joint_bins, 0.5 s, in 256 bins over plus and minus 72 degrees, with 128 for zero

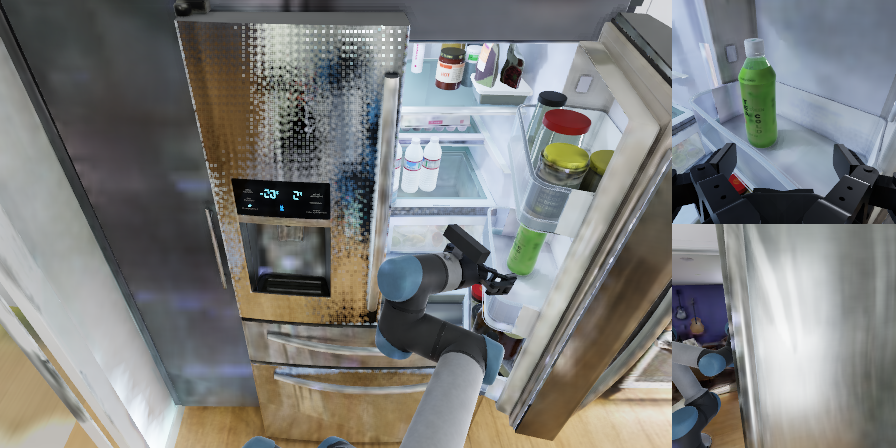R joints -209 -117 131 -171 -120 12, 377 -194 459, 46 -82 -34, -87 -49 0, 85. Camera -268 146 1106, 77 0 -64, 0 -100 0

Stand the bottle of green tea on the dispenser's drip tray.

143 155 103 154 100 161 255
